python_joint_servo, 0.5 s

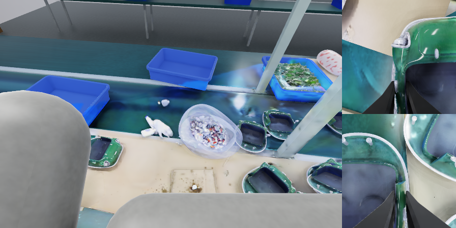R joints -7 90 -78 -60 -5 -65 3, 73 -459 54, 16 55 -82, 97 -22 4, 13. L joints -22 82 -60 -64 8 -41 -34, 288 490 46, 15 -37 -92, -98 -16 -10, 14. Torso joints 664. Base. Camera 62 58 651, 70 0 -72, 0 -100 0
right.servo_j([-0.128, 1.574, -1.353, -1.049, -0.093, -1.139, 0.047])
right.gripper.move(0.013)
left.servo_j([-0.380, 1.435, -1.048, -1.125, 0.133, -0.709, -0.590])
left.gripper.move(0.014)
torso.move(0.664)
base.move(0.000, 0.000, 0.000)

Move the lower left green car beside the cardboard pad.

right.servo_j([-0.112, 1.559, -1.339, -1.026, -0.108, -1.145, 0.068])
right.gripper.move(0.038)
left.gripper.move(0.000)
